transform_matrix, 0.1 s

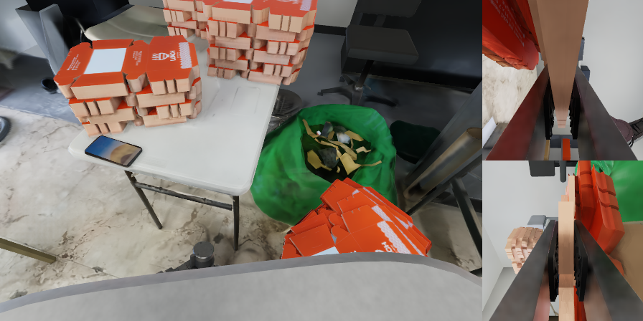R 97 -572 -201, 99 -17 -1, 0 1 -100, 8. L 143 -206 -198, -37 -93 -1, 0 -1 100, 8. Base. Head -6 50. Camera 60 -9 553, 63 -7 -77, -11 -99 0
right matrix: -0.166 -0.004 0.986 0.097 -0.986 0.012 -0.166 -0.572 -0.011 -1.000 -0.006 -0.201; gripper: 0.008
left matrix: 0.927 0.004 -0.374 0.143 -0.374 -0.011 -0.927 -0.206 -0.008 1.000 -0.008 -0.198; gripper: 0.008
base: 0.000 0.000 0.000
head: -0.103 0.873

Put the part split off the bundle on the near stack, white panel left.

right matrix: -0.165 -0.003 0.986 0.097 -0.986 0.005 -0.165 -0.575 -0.004 -1.000 -0.004 -0.200; gripper: 0.000
left matrix: 0.928 0.004 -0.374 0.143 -0.374 -0.011 -0.927 -0.206 -0.008 1.000 -0.009 -0.197; gripper: 0.000
head: -0.101 0.872
